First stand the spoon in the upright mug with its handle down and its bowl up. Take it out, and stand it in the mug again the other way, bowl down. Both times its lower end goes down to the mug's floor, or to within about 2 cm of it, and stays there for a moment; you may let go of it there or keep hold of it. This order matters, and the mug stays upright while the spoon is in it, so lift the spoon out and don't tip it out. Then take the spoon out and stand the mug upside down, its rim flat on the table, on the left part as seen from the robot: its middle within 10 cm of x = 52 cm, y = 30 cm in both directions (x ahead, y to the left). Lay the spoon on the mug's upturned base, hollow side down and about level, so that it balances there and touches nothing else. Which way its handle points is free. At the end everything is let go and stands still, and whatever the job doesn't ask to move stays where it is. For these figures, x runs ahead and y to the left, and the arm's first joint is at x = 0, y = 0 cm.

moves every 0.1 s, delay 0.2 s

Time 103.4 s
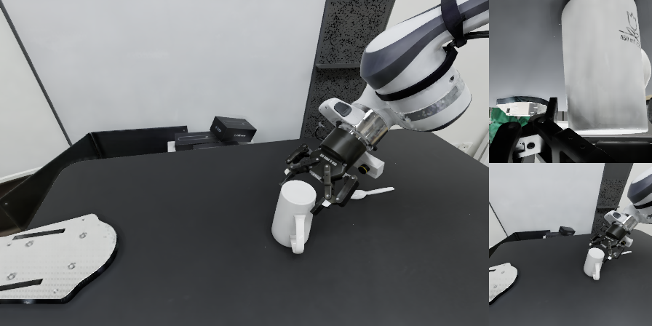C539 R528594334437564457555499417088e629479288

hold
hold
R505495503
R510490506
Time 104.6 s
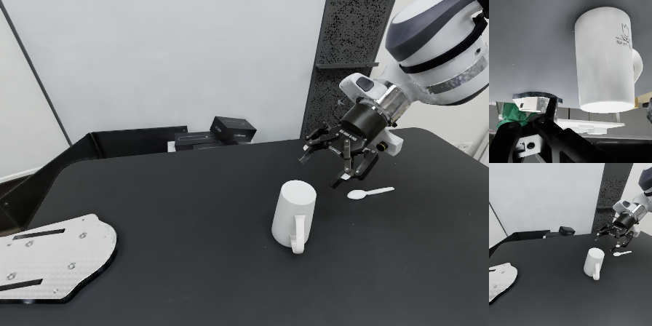C539 R541584347436567462552502415088e633474285

R536505506505505480500
R539508508506506480500
R542511510506507480500
R538510508505506482500
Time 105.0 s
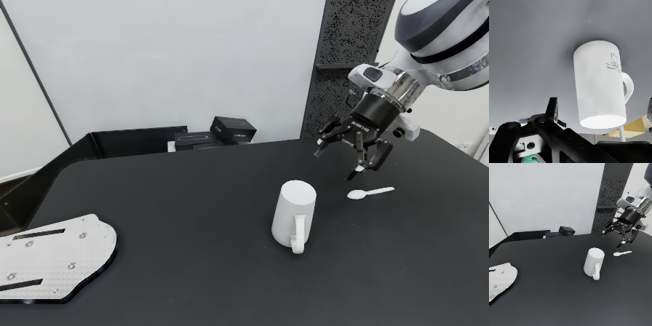C539 R550585352447579469549499413088e631469282

R539512509505507482460
R540513510506508481460
R536512508506507483462
R536513508506507482473
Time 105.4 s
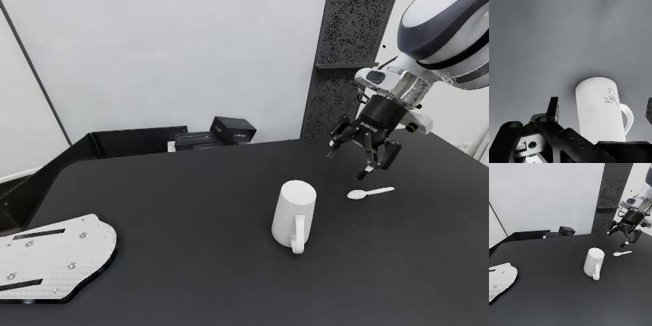C539 R560590358459589478543497410076e628467281

R536514508506507482483
R534513507505507483492
R530513505505507484500
R526512503505507486500
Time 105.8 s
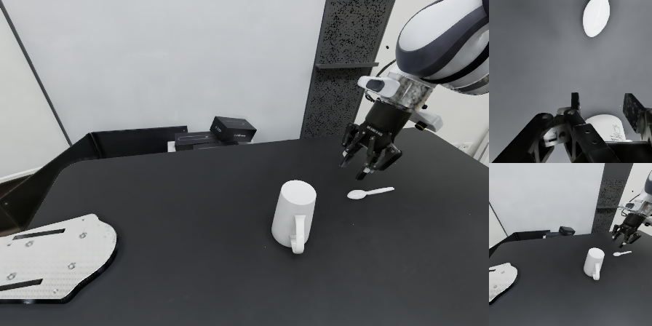C539 R571597363474596487538498407049e625467280

R522511502504506488500
R519509500503506490500
R517507499502505491500
R515506498502505493500
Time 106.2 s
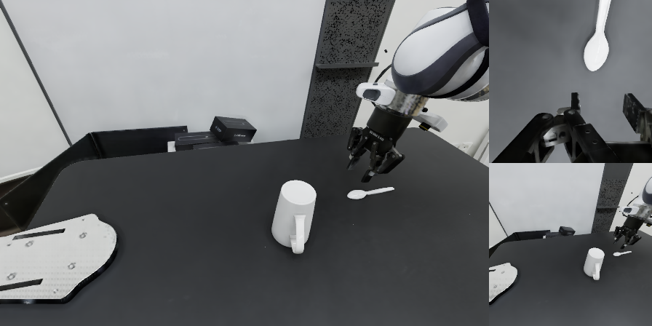C539 R576600366484598492534498406048e621467280

R511505497501504495500
R510506497502505493500
R510507497503505491500
R509509497504506489500
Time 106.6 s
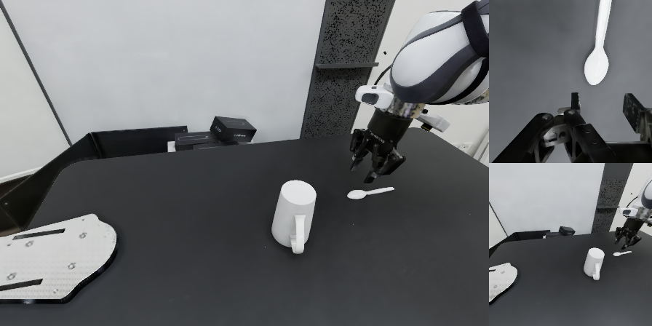C539 R578602367489599495532499405048e619468280

R508509496504506489500
R506506495503505492500
R506504495502504495500
R507502495501504497500
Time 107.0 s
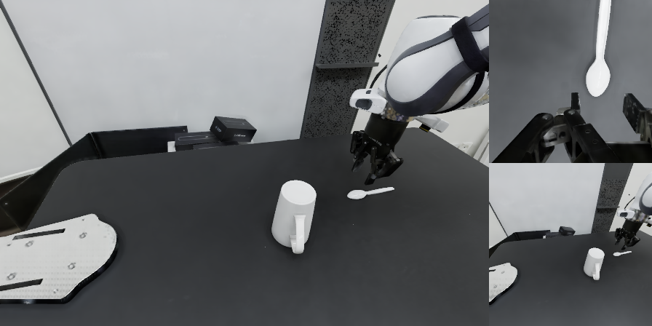C539 R579604368498600499529500404048e615468280

R508502495500503498500
R508502494500503498500
R506501494500503499500
R504501494
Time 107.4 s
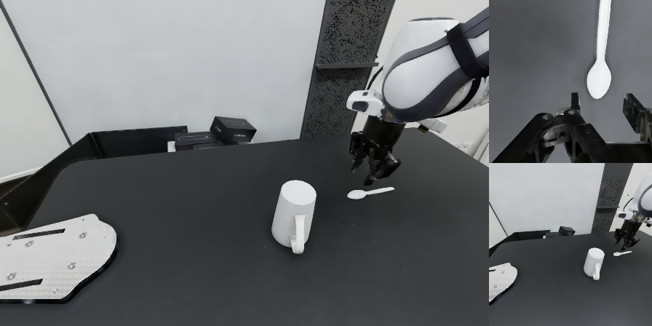C539 R580604368499600500528500404048e614468279

R503499495
R503498497
R502496498
R501496499
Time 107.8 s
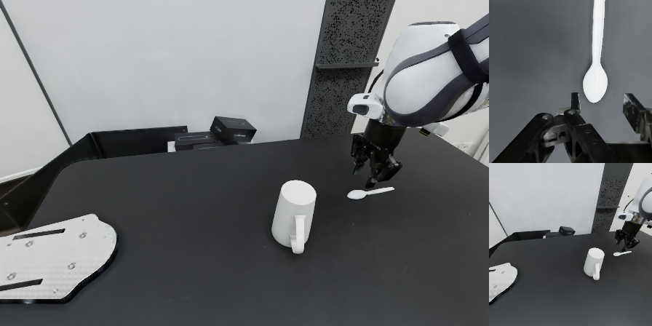C539 R580605366500600500526500404048e614468279

R500497499
R499498499
R498500499
R498501499
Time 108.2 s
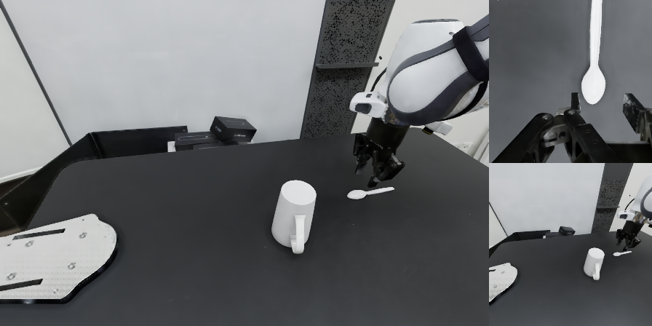C539 R581604366500600500526500403048e615467279

hold
hold
hold
hold
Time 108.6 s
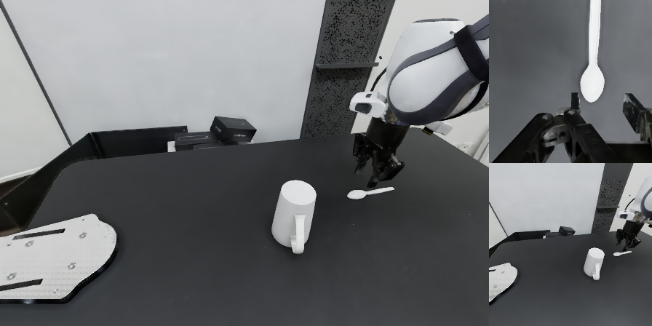C539 R581604366500600500526500404048e615467279

R500511501
R500520501
R499520502
R499525503
R499526504
R499525506
R500522507
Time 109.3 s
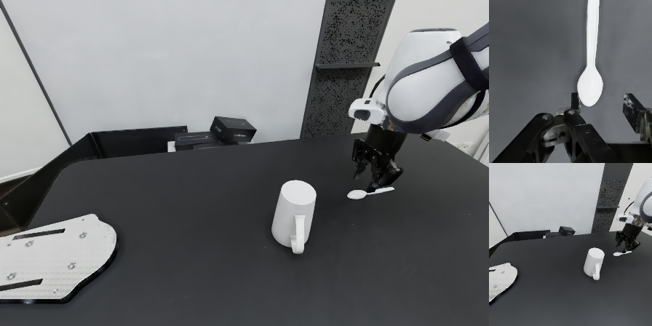C539 R581609365500600499527499404048e615469280

R500519508
R500517509
R499516510
R499516510
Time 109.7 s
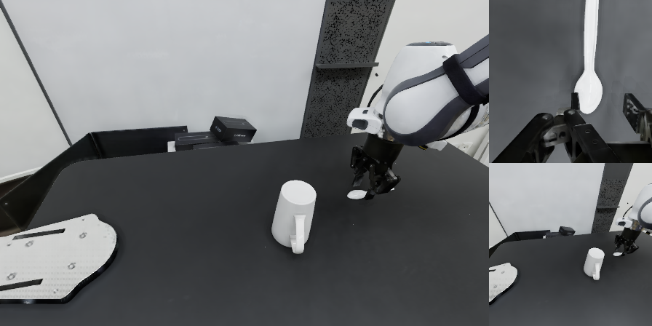C539 R581613364499600499527499404048e615471282

R499514510
R499514510
R500514510
R500512510
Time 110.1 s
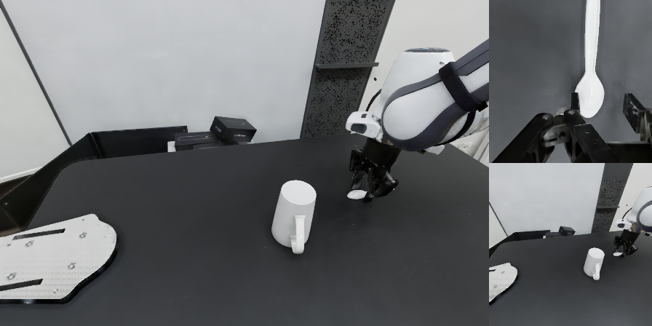C539 R581615364499600499527499404048e615473283

R500510510
R500509510
R500508510
R500507509
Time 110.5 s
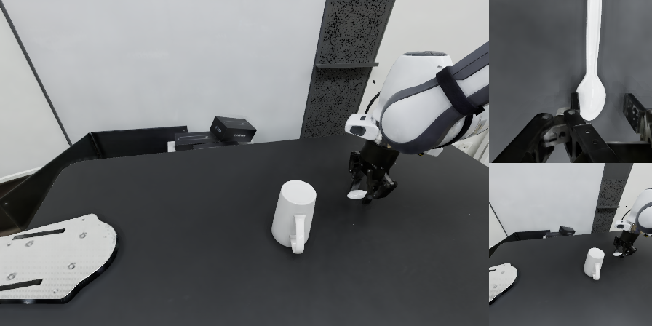C539 R581617365499600499527499404048e614474284

R500506506
R499503503
hold
hold
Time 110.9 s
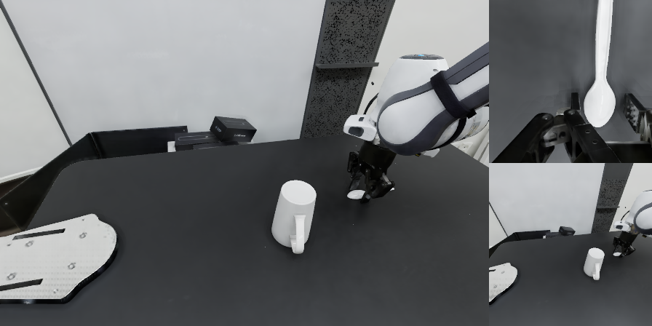C539 R581618367499600500526500403048e614476284

hold
R500500498
R501500498
R501500498
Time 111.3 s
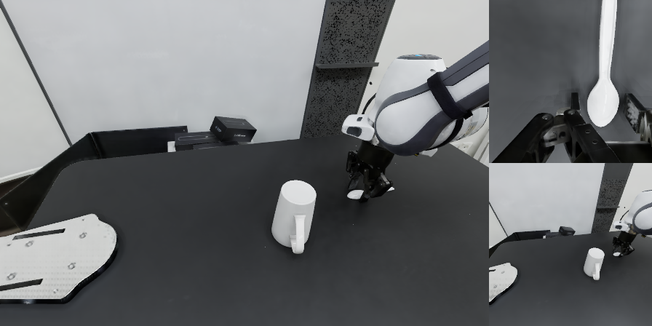C539 R581618367500600500526500404048e614476284

R501500498
R501500498
R501500498
R501500498
R501500498499500500488
R501500498499500500488
R500500498499500500491
R500502498
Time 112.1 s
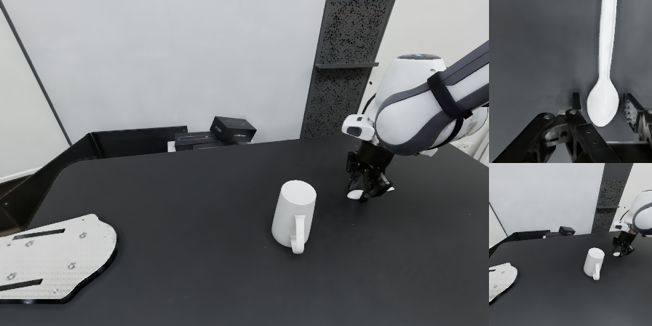C539 R581618367500600500526500404036e614476284

R500502498
R500502498
R500502498
R500501498
R500501498
R500501498
R500501498500500500464
R500501498500500500464
R500502499500500500467
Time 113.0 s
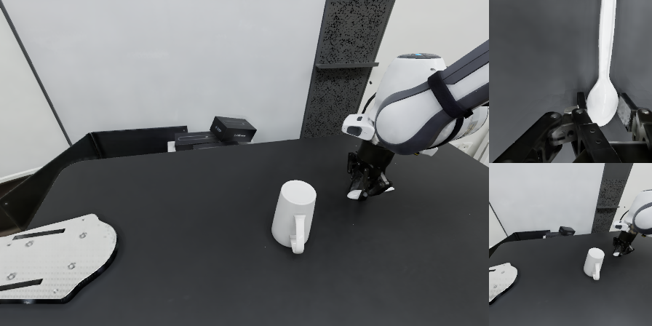C539 R581618367500600500526500404034e614476284

R500502499500500500471
R500502499500500500471
R500502499500500500471
R500502499
R500502499
R500502499
R500502499
R500491499
R500480499
R497472497500505500490
R494463496500511500490
R481444491500515500490
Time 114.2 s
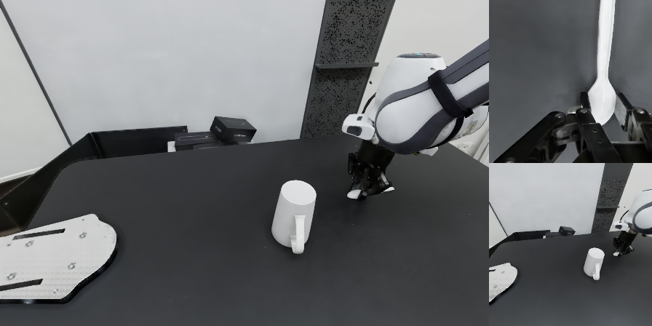C539 R581617366500600499524499403030e613474283

R470430486501518500490
R457423479501519501490
R466438480501514501490
R464441477501514500490
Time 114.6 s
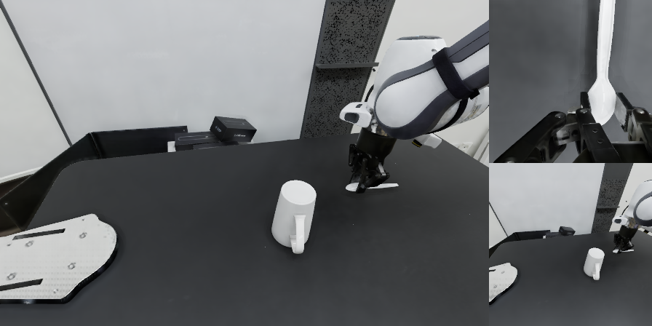C539 R572604364500600499508499400030e611468279

R461447474500516500490
R454446472500518500490
R452450472501517501490
R454454474501516501490
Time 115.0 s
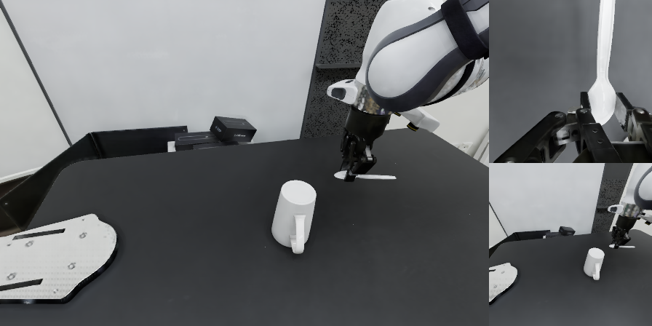C539 R559592358501600499492499400030e607461272

R459459476501515501490
R474468483501511500490
R474471484501511500490
R471472484501511501490
